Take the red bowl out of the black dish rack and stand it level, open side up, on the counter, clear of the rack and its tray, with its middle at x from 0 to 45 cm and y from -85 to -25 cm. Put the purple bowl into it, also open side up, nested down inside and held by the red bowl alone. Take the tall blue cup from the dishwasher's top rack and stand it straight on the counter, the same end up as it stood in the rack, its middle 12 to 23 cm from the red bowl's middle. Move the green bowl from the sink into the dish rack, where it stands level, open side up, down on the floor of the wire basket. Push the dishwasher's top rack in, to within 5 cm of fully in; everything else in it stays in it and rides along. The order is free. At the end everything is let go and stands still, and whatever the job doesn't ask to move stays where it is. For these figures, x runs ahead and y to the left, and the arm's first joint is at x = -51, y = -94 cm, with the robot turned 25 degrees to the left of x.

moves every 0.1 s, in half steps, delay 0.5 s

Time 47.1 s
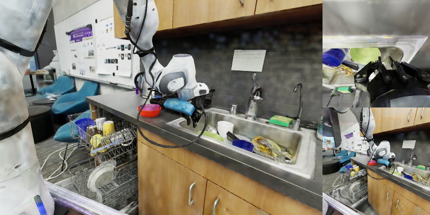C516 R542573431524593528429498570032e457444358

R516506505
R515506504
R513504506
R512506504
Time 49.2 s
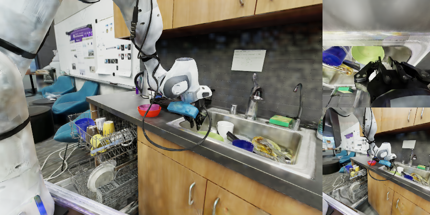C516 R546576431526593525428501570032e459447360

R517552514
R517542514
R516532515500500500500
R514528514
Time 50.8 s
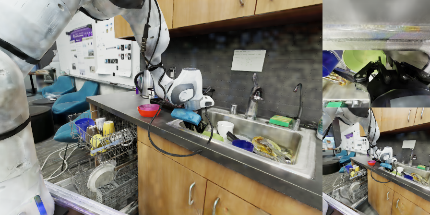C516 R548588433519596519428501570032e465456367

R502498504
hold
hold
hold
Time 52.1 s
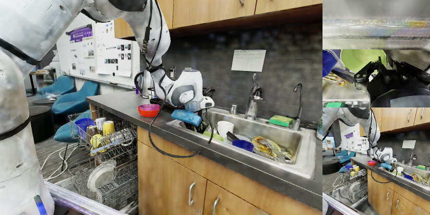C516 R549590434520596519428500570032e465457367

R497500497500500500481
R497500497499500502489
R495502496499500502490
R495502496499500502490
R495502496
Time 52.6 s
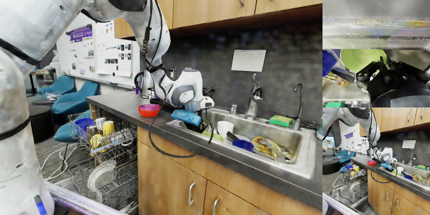C516 R549590434520596519428501570015e465457367

R495502496
R495502496
R495502496
R500472503
R505442507
R504398514497498500490
R502362520498496499490
R498336524497494497491
R496324525498492496492
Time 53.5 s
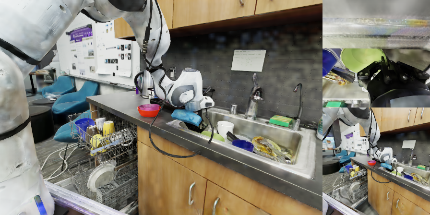C516 R550589434520596520428501570010e465456367

R495322522498490496492
R495326519498490496492
R496330517497490495492
R495332519497490495492
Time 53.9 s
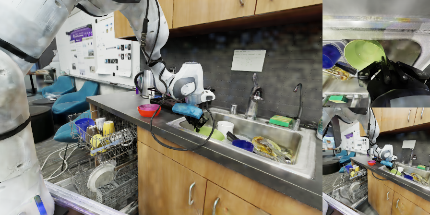C516 R550580435520596519427502569009e462452365

R492336529497490495492
R487338538497490495492
R484358549497490495492
R482376555497490495492
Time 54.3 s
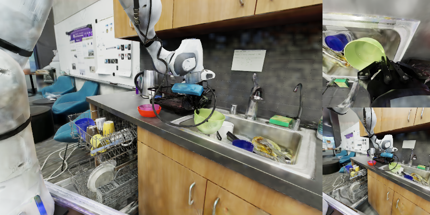C516 R548556439521596519424503565009e454443359

R478400562497490495492
R478416569497490495492
R473430578497492495492
R469438586498492493492
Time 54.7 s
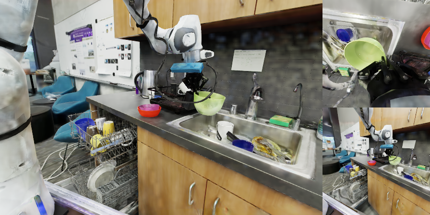C516 R545535442521596519421506561009e448438354

R468452595498492493492
R468464600498492496492
R471472603498492496492
R474478602498492496492
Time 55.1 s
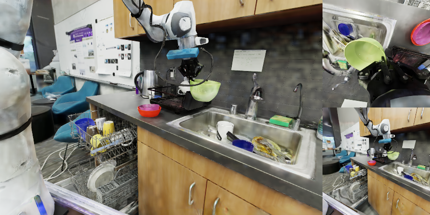C516 R540522450522596518418508557009e444436354

R476482604498492496492
R473482604499494494492
R472486605499492494492
R472488605498492493492
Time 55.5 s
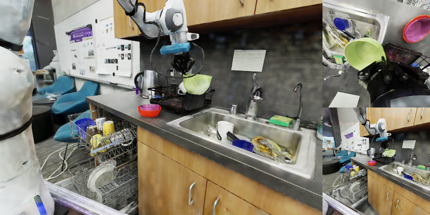C516 R532517461523596518416510554009e443437357

R470490604497492495492
R473498604498492496492
R473504604499492494492
R474510602499494494492
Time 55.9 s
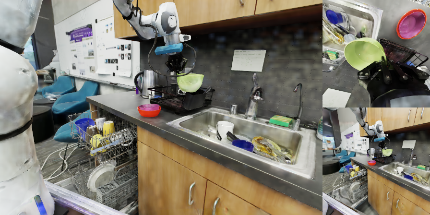C516 R525518475524595518414512550009e443441364

R478526595499494494492
R479538586499494494492
R487554574499494494492
R494558562501494496492
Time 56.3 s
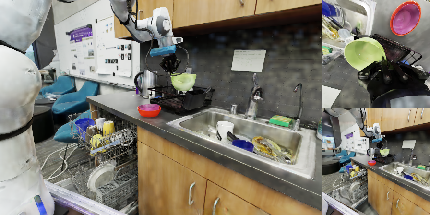C516 R519519486525595517413514546009e444446371

R500552554503494497492
R504540549504494495492
R509516543507496495492
R510508539507498495492
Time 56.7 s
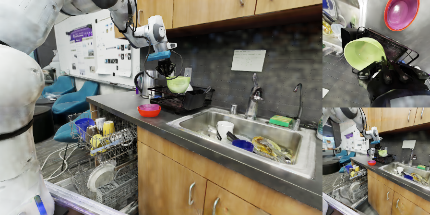C516 R513526497526595517411517543009e444453378

R509504533507498495492
R509504530507498495492
R509504530508498496492
R507506529507498498492
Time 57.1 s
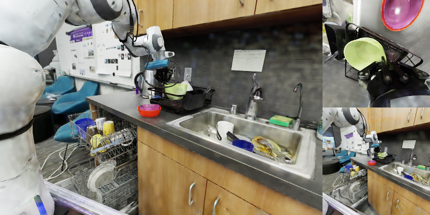C516 R511537501526596514410518541009e445458383

R507504526507498498492
R507504526507498498492
R507504526507498498492
R506502525505498497492
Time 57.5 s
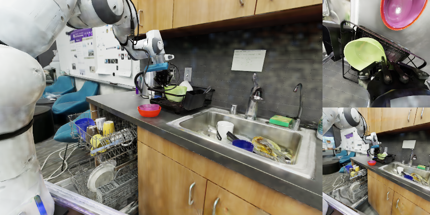C516 R511541502526595515410518541009e445460384

R506502525505498497492
R507502523505498497492
R507502523507498498492
R507502523507498498492
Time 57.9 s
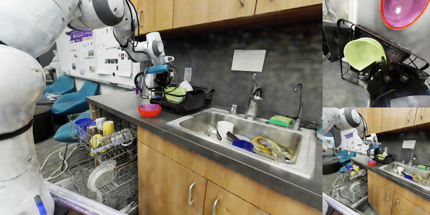C516 R511543503526595515410518541009e445461385

R505502522507498498492
R505502519
R504502514
R502502510
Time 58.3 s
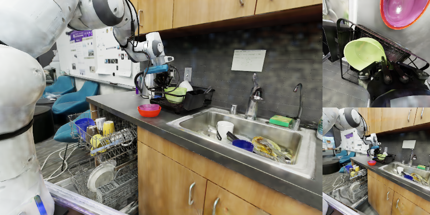C516 R511543503526595515410519540009e445461385

R502502507
R502502504
hold
hold
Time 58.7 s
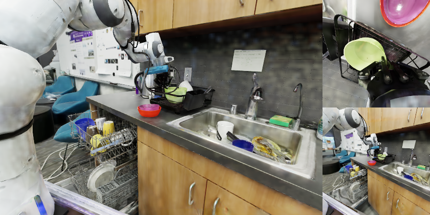C516 R511543505527595517410519540009e445462385

hold
hold
hold
hold
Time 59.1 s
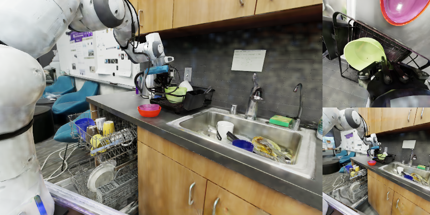C516 R512543505528594518410519540009e446462385

R500502500499500502521
R498502499499500502521
R498502499499500502521
R498496499500500500512
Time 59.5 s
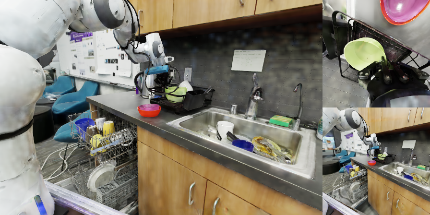C516 R512543506528594518410518540009e446463385

R500488500
R500484500
R500486497
R498492496
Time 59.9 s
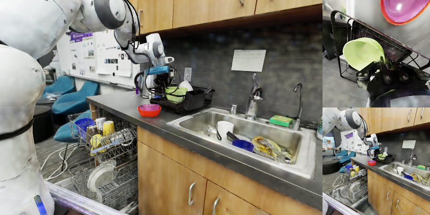C516 R512544506527595518410518540022e446463386

R498496493
R498496493
R498496493
R496498492
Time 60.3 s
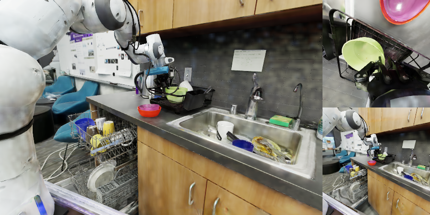C516 R512544506527594518410518540030e446464386

R490472490
R484446485
R459438480496502502500
R438440475496502505500
R412470475496504505500
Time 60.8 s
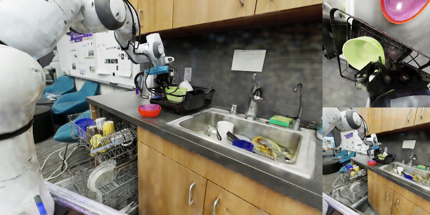C516 R512543507527594519410518540030e446463386

R399500475497504507500
R393524473497506507500
R396534473497506507500
R402534475499506504500
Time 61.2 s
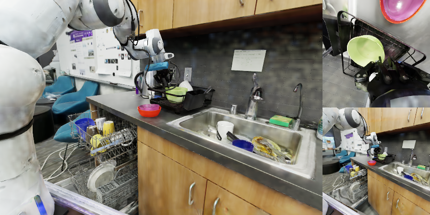C516 R511537506528594519410518541030e445460384

R407534479500504503500
R407532482503504503500
R407532482503504503500
R409534483503504503500
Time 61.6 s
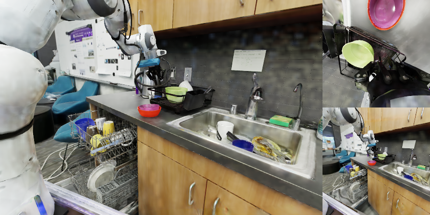C516 R497535505524595518411515542030e440455381

R410534481502506504500
R413536484502506504500
R414536485502506504500
R415538488505506504500
